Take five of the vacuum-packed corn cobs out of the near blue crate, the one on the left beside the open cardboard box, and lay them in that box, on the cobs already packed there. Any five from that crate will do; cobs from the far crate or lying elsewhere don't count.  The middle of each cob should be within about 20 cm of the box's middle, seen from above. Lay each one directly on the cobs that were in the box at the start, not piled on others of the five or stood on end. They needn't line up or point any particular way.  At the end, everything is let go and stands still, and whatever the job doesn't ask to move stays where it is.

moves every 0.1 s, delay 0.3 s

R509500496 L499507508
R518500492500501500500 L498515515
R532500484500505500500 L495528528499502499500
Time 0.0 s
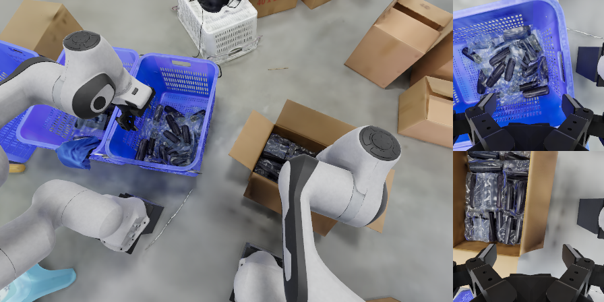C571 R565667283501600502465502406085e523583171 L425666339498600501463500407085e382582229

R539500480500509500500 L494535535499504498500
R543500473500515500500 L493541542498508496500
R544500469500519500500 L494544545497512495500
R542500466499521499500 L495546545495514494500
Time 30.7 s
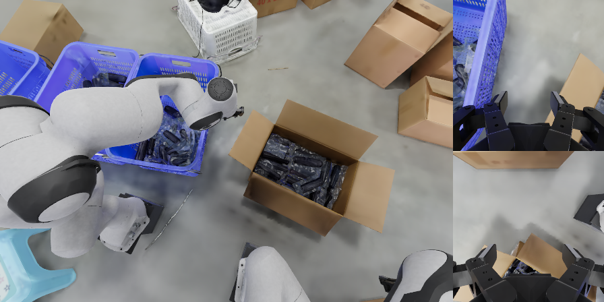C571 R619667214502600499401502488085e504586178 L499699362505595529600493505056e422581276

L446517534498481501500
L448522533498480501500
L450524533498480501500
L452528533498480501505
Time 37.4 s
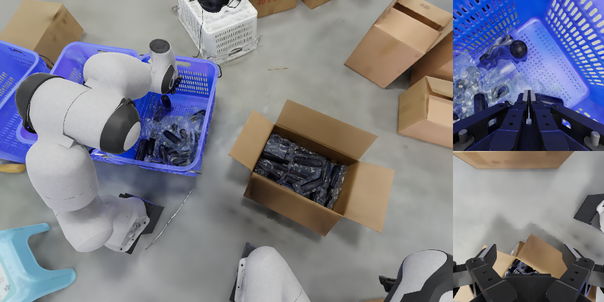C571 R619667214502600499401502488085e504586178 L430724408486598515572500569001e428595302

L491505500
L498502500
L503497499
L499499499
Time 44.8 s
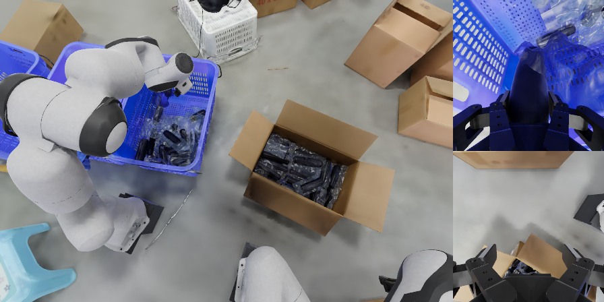C571 R619667214502600499401502488085e504586178 L427706410453580537440502420046e422589298

L553474464493492489490
L555478464493491489490
L555483465494491489490
L557486464494492489490
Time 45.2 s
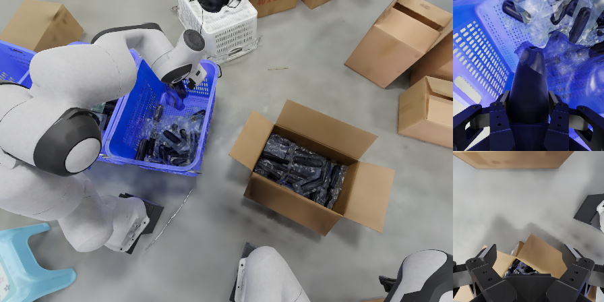C571 R619667214502600499401502488085e504586178 L447691397463590523450502413046e417583289

L558491462495492488490
L557493462495492488490
L557497463496492488490
L558500463496492488490
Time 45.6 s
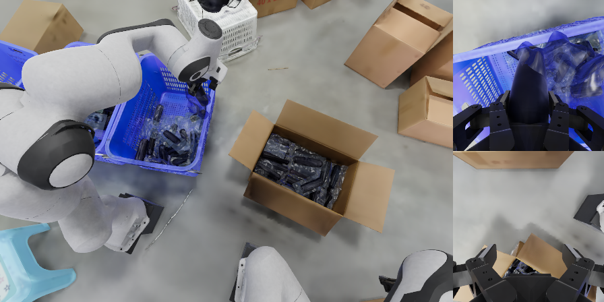C571 R619667214502600499401502488085e504586178 L471685382477596512462502408046e418582285

L558504464496491488490
L559506465496491488490
L559509465497492488490
L559510464498492487490
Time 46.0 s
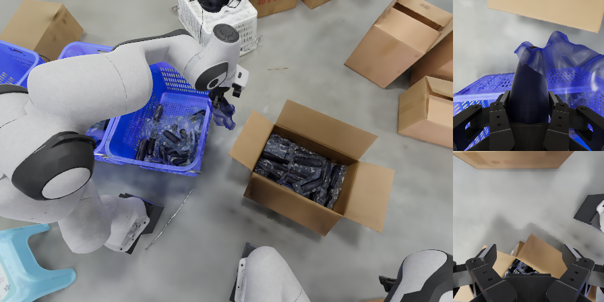C571 R619667214502600499401502488085e504586178 L496684367493600505474503404046e420582283

L557513464499492487490
L556515465499492487490
L557518466499492487490
L557519466500492487490
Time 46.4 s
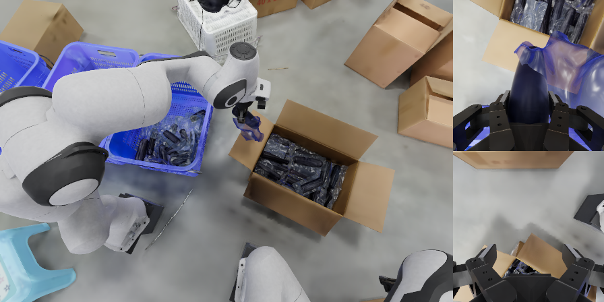C571 R619667214502600499401502488085e504586178 L520687352510599501486503401046e426584282

L556522467500491487490
L555523467500491487490
L555527469501492487490
L554529469502492488490
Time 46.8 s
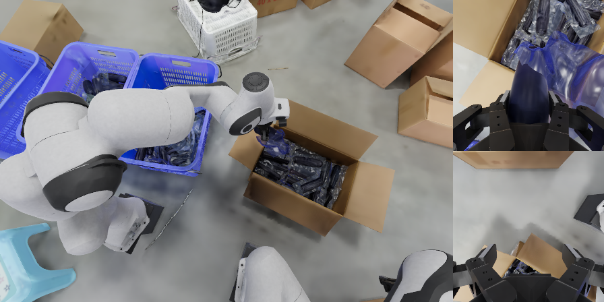C571 R619667214502600499401502488085e504586178 L544695337528596503499504400046e434588281

L553533469501493489490
L551535471501494490490
L548539476501495492490
L545543477502496494490
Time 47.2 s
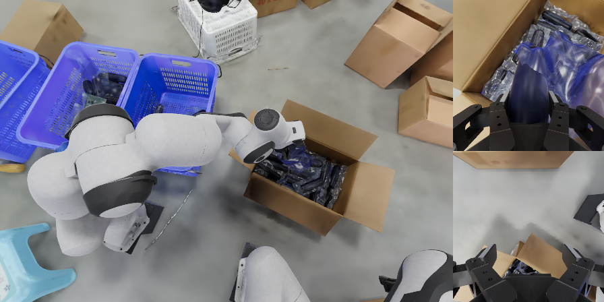C571 R619667214502600499401502488085e504586178 L566707323543590509511504401046e447598279

L538550480502497496490
L532556485501498497490
L517552495
L509543502
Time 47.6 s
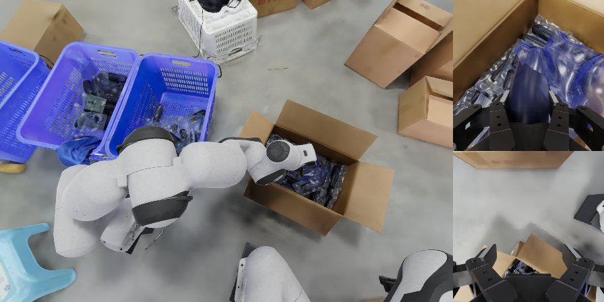C571 R619667214502600499401502488085e504586178 L585725311551585513518504402046e462615275

L503525503
L503515501
L502505500
hold
